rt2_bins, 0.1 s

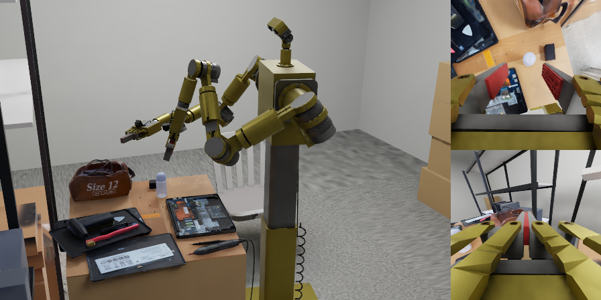R 671 -63 158, 61 79 -6, 78 -61 -8, 0. L 490 201 180, 30 -5 -95, -18 -98 0, 56. Base. Head 0 43. Camera 509 2004 852, -12 -93 -34, -99 13 0

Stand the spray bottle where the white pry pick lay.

0 128 128 128 128 128 128 255 128 129 128 129 128 128 77 128 128 128 128 128
